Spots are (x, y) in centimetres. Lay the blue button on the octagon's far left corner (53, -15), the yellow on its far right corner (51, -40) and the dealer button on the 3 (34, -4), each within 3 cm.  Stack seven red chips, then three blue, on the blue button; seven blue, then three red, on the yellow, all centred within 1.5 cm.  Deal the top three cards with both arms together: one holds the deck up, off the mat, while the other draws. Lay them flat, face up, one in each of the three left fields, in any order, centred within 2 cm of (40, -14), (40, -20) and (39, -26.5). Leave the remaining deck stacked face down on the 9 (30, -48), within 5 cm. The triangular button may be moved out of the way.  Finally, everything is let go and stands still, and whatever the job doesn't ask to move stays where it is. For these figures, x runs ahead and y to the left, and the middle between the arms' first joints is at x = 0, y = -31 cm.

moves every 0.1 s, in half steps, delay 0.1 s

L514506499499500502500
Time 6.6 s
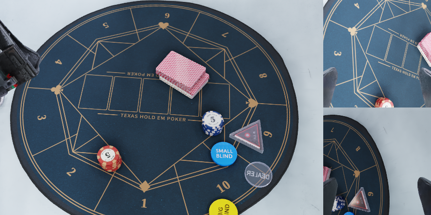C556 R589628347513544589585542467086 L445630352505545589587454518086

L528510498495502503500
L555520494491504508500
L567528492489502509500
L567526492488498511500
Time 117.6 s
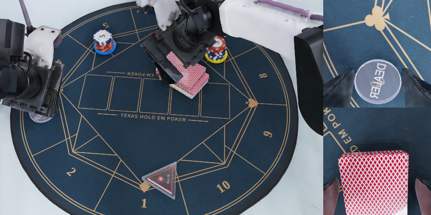C556 R510681394457585530560501580081 L444681370517582555595501470049

R500514497
R501512496
R501510496
R500504497
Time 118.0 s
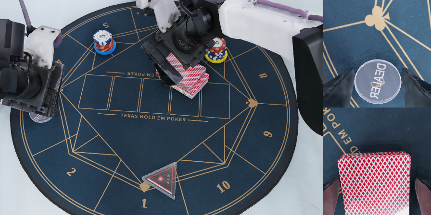C556 R510683394457585529559502580081 L444681370517582555595501470049

hold
hold
hold
R500498500502500501460 L500500500500500500515
R500498500502500501460 L500500500500500500515
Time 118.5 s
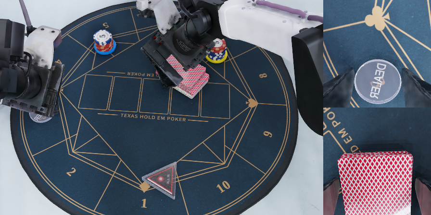C556 R510683393457586529559502581076 L444681370517582555595501470049

R500498500500500500460 L500500500500500500514
R501498498500500500460
R501498498500500500460
R501498498500500500460
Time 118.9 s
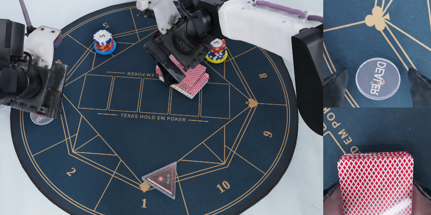C556 R510683394457585529559502581063 L444681370517582555595501470063

hold
R500492500503500500490 L500488500
R499486502 L501476498
R499464504506500502490 L501444498
R499440507509500505490 L500414497
R506412500510492506490 L507388492498498493500
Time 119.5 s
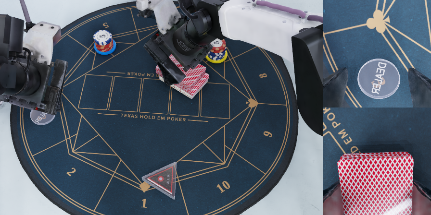C556 R510683394457585529559502581063 L444678372517581556595501470063

R512384489512482508490 L513382488493498486500
R525368474510468506490 L534418476484498473500
R533362465510456506490 L553456466476498458500
R543374456507450504490 L569492459471498448500
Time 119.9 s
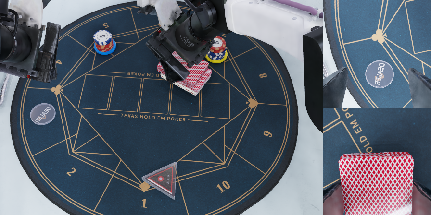C556 R511676391453584527552501586063 L447658376521577560595497470063

R548396447503446503490 L575504462469498441500
R549410437500444500490 L579500473471496438506
R545412433499442502490 L581498483474496435506
R543406434500442503490 L581496485475496437506
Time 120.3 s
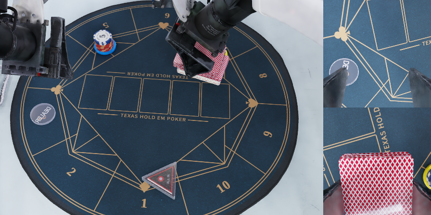C556 R518666385449585515531501595063 L456657372538576553592473472066

R538398438502444504490 L582490491478496436500
R526408454505456507490 L583490492479496435500
R516424463505468507490 L583494489478496434500
R508438472505480507490 L584500485477498435500
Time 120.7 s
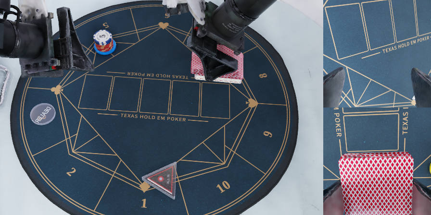C556 R524661379448585501508503600063 L465655373556566550582448477069

R502446483503488505490 L582500484477498435500
R499446489505494507490 L584494488478500434506
R498444493505496507490 L588490486479500435506
R497446495505498507490 L588486486479502435506
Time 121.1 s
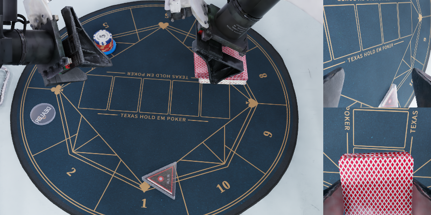C556 R524660377448585497502504600063 L474655373570553548565426485073

R498448496505500507490 L585484486481502436500
R498460496505500507490 L584480488482502435500
R501478496 L582478491482502435500
L584476491485502434500
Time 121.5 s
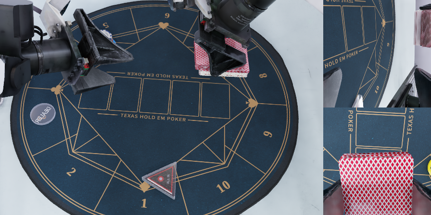C556 R524653376446584499501502600063 L484655373580537546546411492076

R500514500 L585472494487502436500
R500516503 L579474497490502447505
R500516503 L567476499492502457505
R500516503 L553476503496500468500
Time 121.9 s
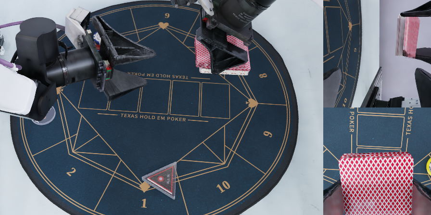C556 R524651376444583500501501600063 L496656374588518545520402500078

R500516503 L543480508498498475500
R500514503 L535484512499496480500
R500514503 L528488511499498486500
R499514502 L522494508499498492500
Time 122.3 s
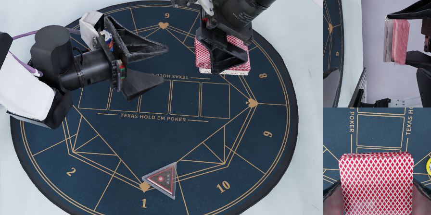C556 R524651376444583500501501600063 L504654374590507544507400502081

R499514502 L520500507500498494500
R500510503 L522504505
R499506502 L525510505
L522512505
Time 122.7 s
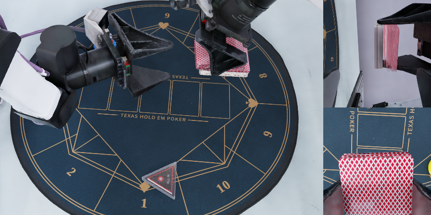C556 R524653376445583499501502600063 L506653375590504544504400500081

L517510504
L511508502
L508506499
L507506498
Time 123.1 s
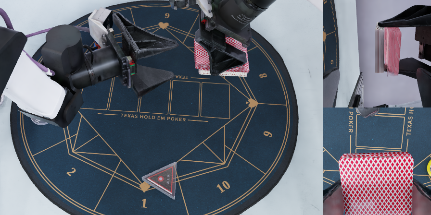C556 R524653376445583499501501600063 L508653376589504545504400500081

L507506498
L507506498
L507506498
L504504498
hold
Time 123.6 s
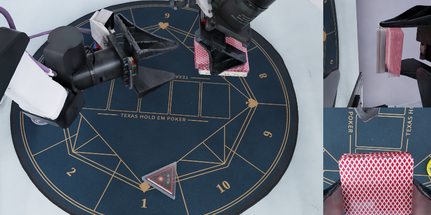C556 R524653376445583499501501600063 L508654376589504544504400502081

hold
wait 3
L506500500
L514500499
L534498500500500503500
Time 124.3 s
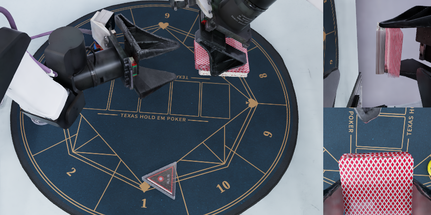C556 R524653376445583499501502600063 L509654376589504545503400502081

L552498500499500504500
L560502501499500507500
L556508503498498509500
L543516505495496509500
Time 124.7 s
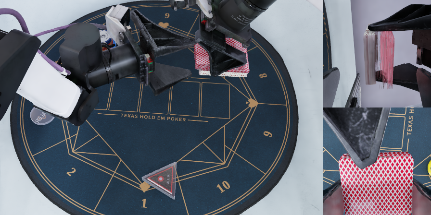C556 R524653376445583499501502600063 L517651376590502543503400499081

L529520506494494510500
L522522505495496509500
L519522506498496509500
L517520504499498507500
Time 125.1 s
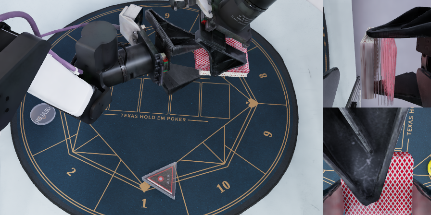C556 R524653376445583499501502600063 L522651376590505544505400501081

L519520503499498507500
L517518502499498507500
L514516502499498507500
L511518502499500507500
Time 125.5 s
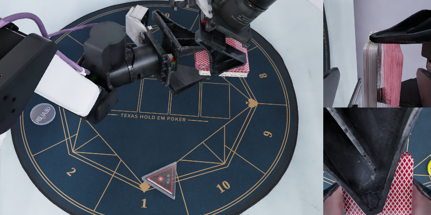C556 R524653376445583499501502600063 L525653376589506545506400501081

L507516501
L503516500
L501516498
L501512498
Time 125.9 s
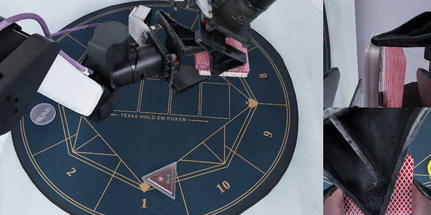C556 R524653376445583499501502600063 L526653377589506545506400501081

L501512498
L501512498
L501510498
L501508498
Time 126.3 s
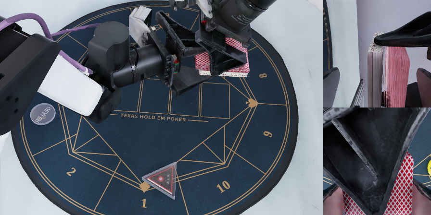C556 R524653376445583499501502600063 L526654376589508545508400501081

L500504500
hold
hold
hold
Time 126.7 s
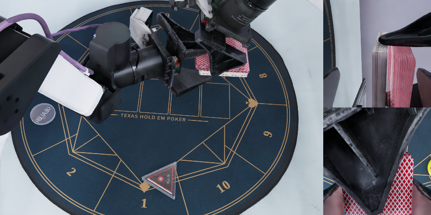C556 R524653376445583499501502600063 L526655376589509545509400501081

hold
L504500501
L510500501
L516500500500500497500
L518500497
L513500498
L506496500
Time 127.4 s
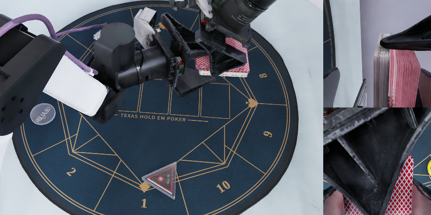C556 R524653376445583499501502600063 L529656376589509544509400501081

L502494501500498497489
L500494503500498497489
L500496503500498497476
L502498501500500497484
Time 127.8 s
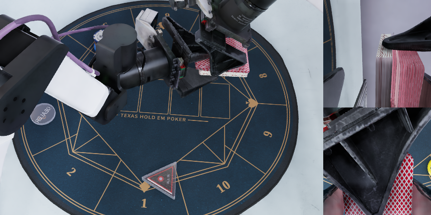C556 R524653376445583499501502600063 L529656376589509545509400501069

L502498501500500497477
L500506500498500499488
L500510500497500500491
L498516499
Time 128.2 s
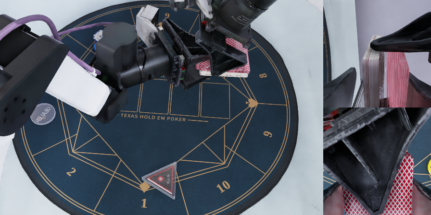C556 R524653376445584499501502600063 L530654377589506545507400499044

L498518499493500502500
L498516499495500503500
L489516498
L480516499
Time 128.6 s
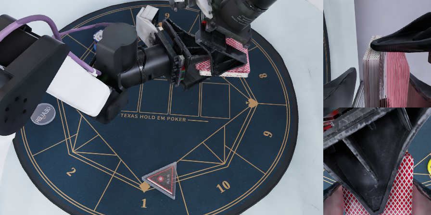C556 R524653376445584499501502600063 L530654377589505545506400499044

L472516499
L469516497
L463516497
L463514497495498503500
L463514497495498503500
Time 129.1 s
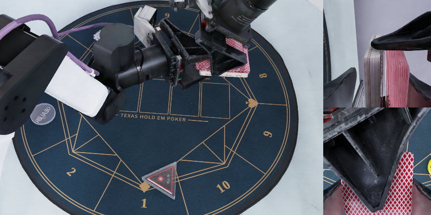C556 R524653376445584499501502600063 L528654377589505544506400499044

L460514497495498506500
L460514497495498506500
L463514497495500506500
L469514497495500506500
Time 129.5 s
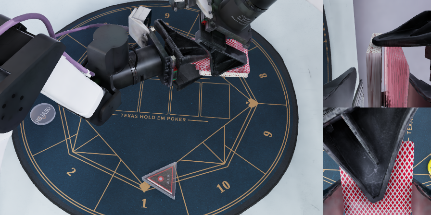C556 R524653376445584499501502600063 L526654377589504545505400499044

L474514496493498508500
L477514496493498508500
L479514497493498508540
L480514499495498506540
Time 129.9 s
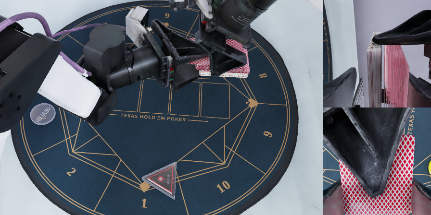C556 R524653376445584499501502600063 L524654376589505545505400500049

L490508499497500503531
L504478498508502497500
L506476500508502497500
L506476500508502497500
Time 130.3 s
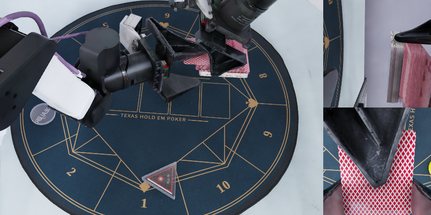C556 R524653376445584499501502600063 L522659376588511545509401505085

L506478500507502495500
L506478500507502495500
L506478500507502495500
L506478500507502495500
L504480501507500495500
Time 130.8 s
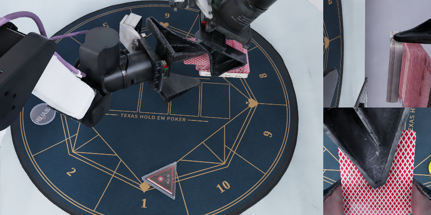C556 R524653376445584499501502600063 L522658376589511545510401504085

L503484503505500497500
L502488504
L500492503
L502494501
